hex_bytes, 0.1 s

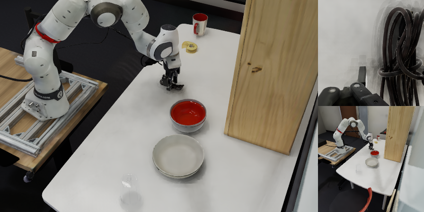R 67 1383 1556, 8 100 -5, 51 0 86, 64. Camera 1406, 0 70 71, 100 0 0

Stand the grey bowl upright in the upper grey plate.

7FC7FB780822808814429
